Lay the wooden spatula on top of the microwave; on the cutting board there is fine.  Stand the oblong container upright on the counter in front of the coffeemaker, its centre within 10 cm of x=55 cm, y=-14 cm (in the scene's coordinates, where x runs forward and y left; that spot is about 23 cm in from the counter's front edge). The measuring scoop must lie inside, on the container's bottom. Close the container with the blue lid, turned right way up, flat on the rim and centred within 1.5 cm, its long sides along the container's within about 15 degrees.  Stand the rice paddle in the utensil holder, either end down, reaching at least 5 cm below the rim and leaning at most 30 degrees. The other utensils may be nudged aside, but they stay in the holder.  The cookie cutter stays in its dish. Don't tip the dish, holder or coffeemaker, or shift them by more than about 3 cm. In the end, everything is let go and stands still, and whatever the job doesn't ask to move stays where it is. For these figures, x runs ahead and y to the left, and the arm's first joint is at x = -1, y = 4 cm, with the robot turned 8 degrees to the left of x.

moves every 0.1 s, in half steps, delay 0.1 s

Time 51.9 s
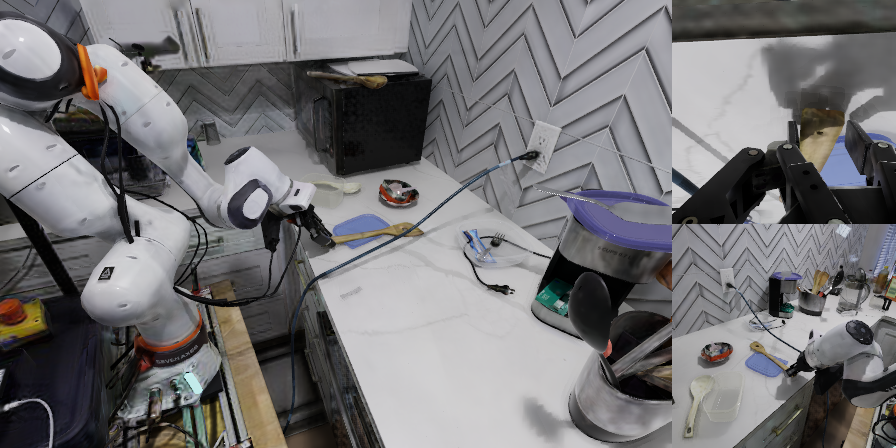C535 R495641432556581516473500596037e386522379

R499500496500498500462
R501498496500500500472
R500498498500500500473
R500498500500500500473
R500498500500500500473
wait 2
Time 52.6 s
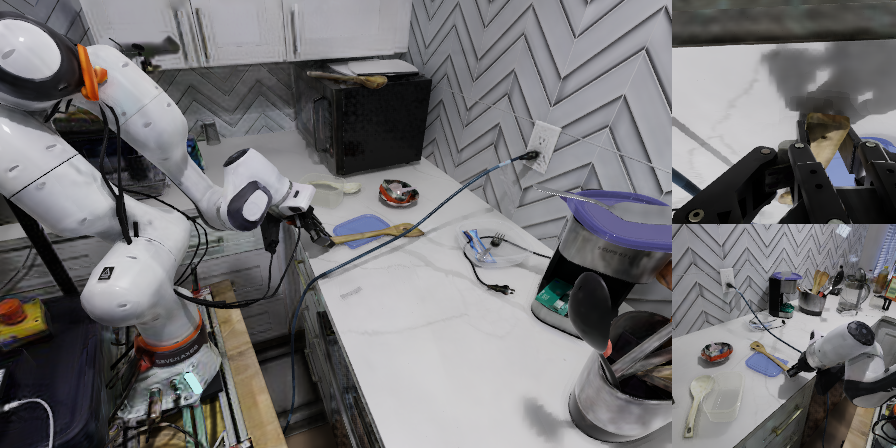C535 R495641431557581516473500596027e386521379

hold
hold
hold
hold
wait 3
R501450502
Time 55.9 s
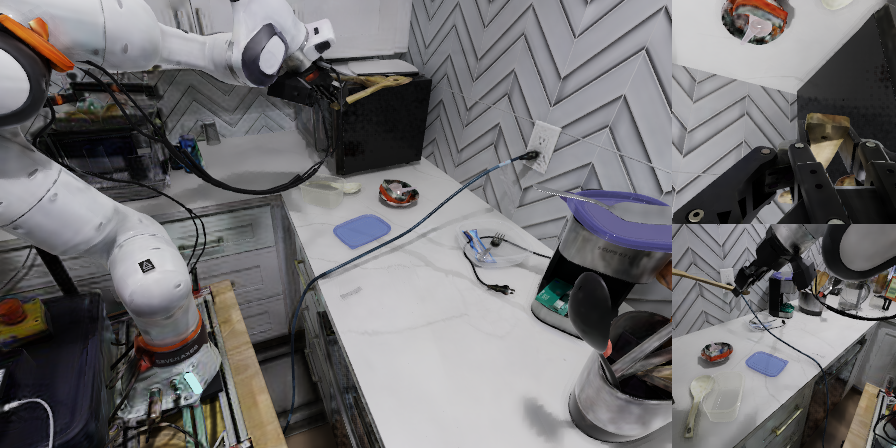C535 R503557476549572549428501570027e395518355

R526458608499480504490
R527464612499482504490
R528470617499484504490
R527474619500486502490
R529482621500488502490
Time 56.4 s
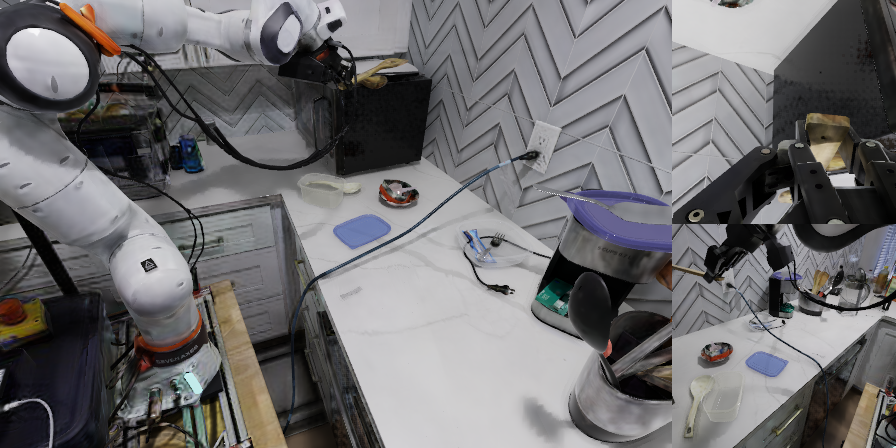C535 R507550491545571554423500564027e406516364

R531486620498490501490
R533492620497494503490
R535494621
R535496621
R537496621
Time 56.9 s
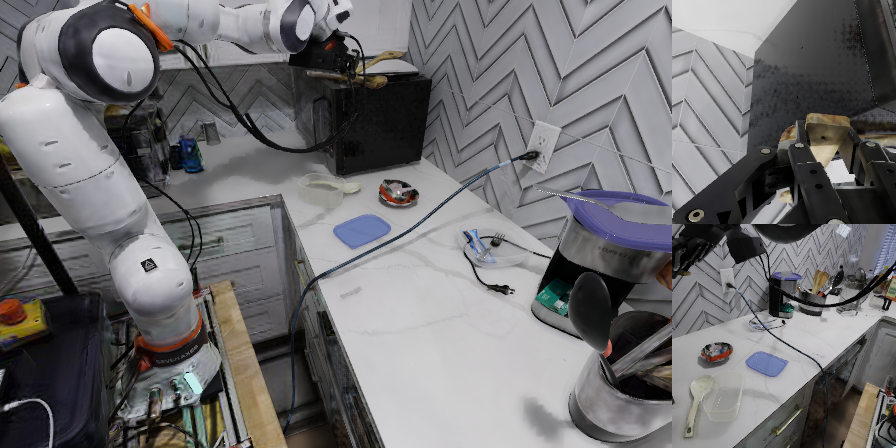C535 R510548509543571555420502561027e418517375

R537496621
R537496621
R535496622
R532498624
R532498626
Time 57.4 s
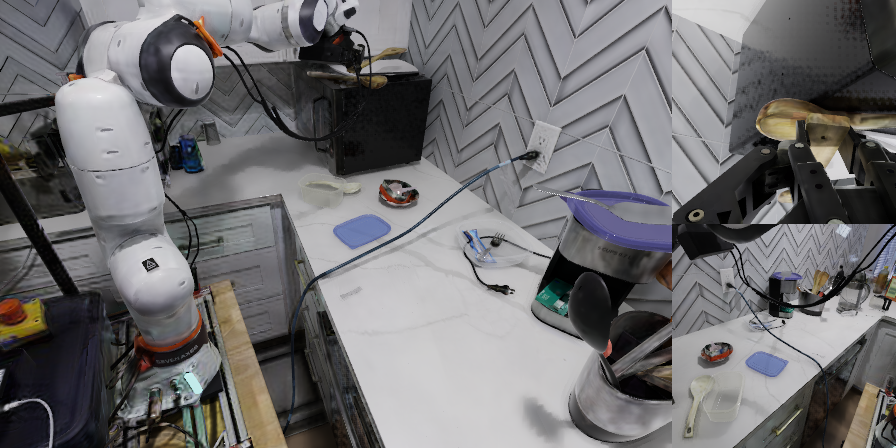C535 R515547526544572554421502561027e430522388

R534498626
R534496626
R536496625
R538504619
R538512609505500503490
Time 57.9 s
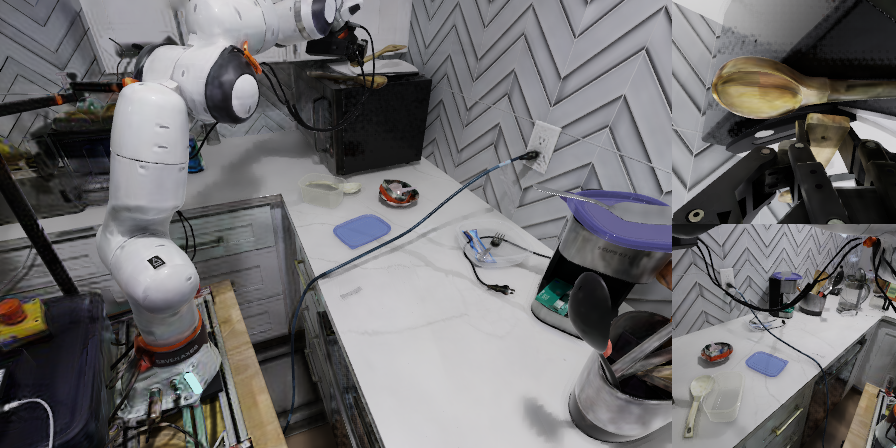C535 R518546544543573554420503560027e441534405

R536518594505502503490
R533526572
R529528555
R525526539
R522524528
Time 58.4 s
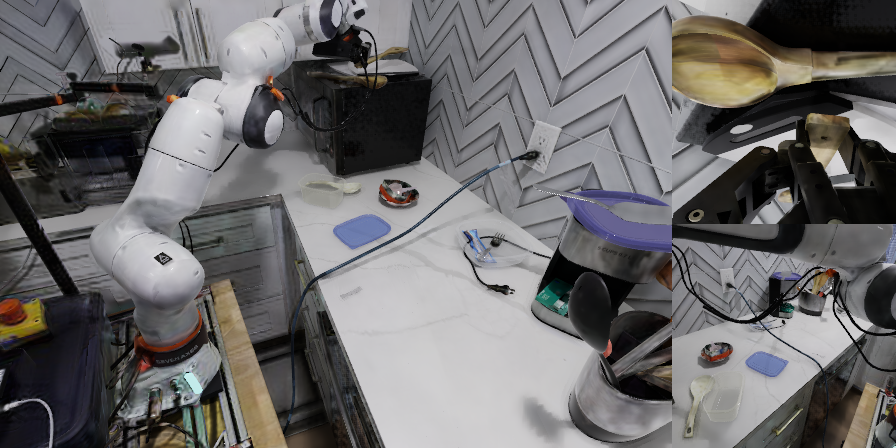C535 R522550555543572554421501561027e446549419

R515522520
R511522515e508528517
R507524512
R505526512
R503526511
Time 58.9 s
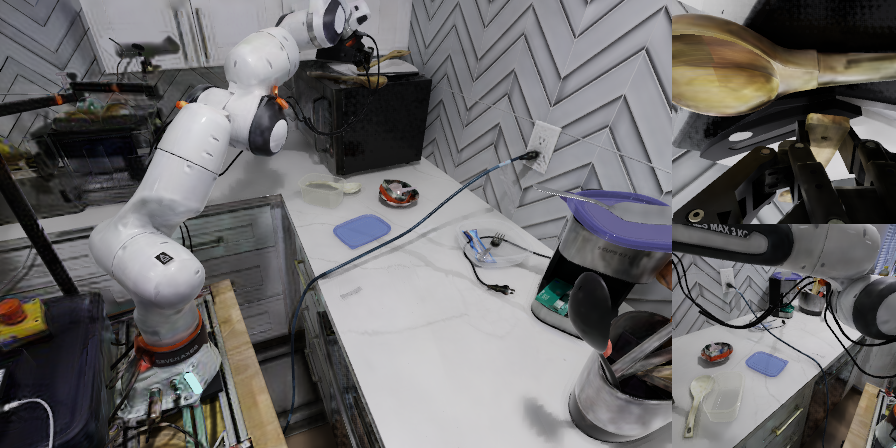C535 R524553557543572554421501562027e447553422

R504522509
R504518507
R505512503
R505508503
R503506503502498500517
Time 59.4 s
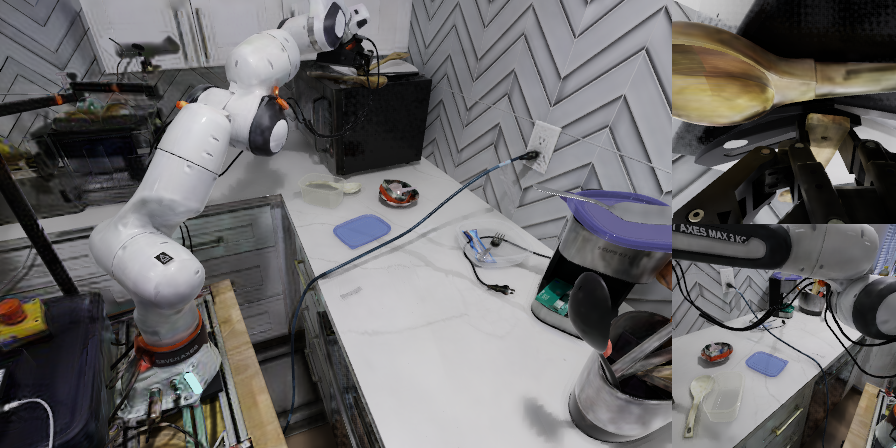C535 R524555558543572554421501561027e447553422

R503506503502498500517
R504508501502498500517
R502506500501498502512
R499504498
R497502497
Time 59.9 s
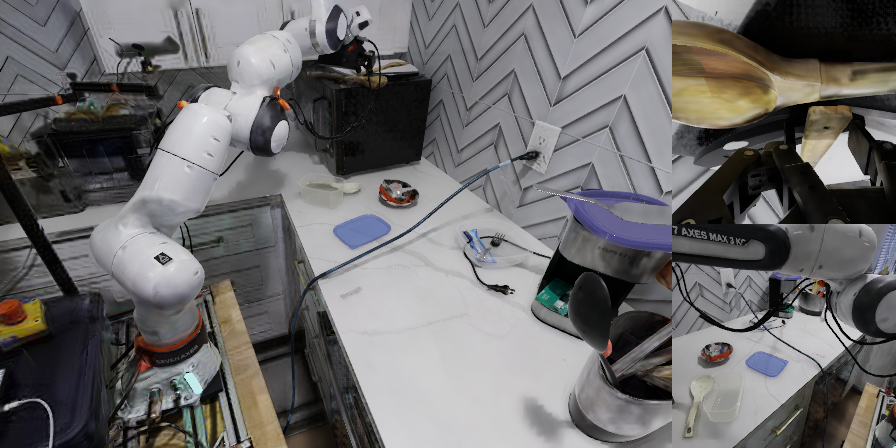C535 R525556558542571556421500561044e448553421

R496502499
hold
hold
hold
hold
